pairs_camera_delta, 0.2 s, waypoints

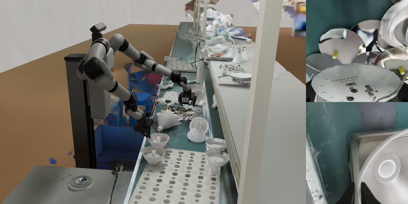R -24 191 1710, 35 85 40, 91 -20 -36, 6. L 244 26 2179, 9 86 50, -98 -2 21, 76. Camera 879, 0 -94 -34

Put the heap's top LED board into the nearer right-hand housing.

R: position x=+2 y=+6 z=+2 rotation rx=+0.3 ry=-0.3 rz=+0.7 grip=-6 | L: position x=-11 y=+2 z=-22 rotation rx=+0.6 ry=+1.2 rz=+0.3 grip=-5
